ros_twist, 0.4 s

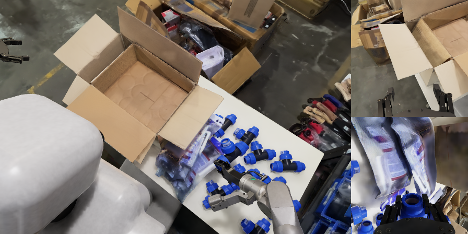R 284 -265 223, 19 61 -77, 35 69 63, 38. L 256 551 419, 73 -37 -58, -46 -89 -1, 72. Camera 108 -176 1058, 30 18 -94, 50 -86 0

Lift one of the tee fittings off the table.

right_twist: {linear: {x: 0.087, y: 0.214, z: 0.386}, angular: {x: 1.24, y: -0.34, z: 0.30}}
right_gripper: {position: 0.000}
left_twist: {linear: {x: 0.000, y: 0.000, z: 0.000}, angular: {x: 0.00, y: 0.00, z: 0.00}}
left_gripper: {position: 0.072}
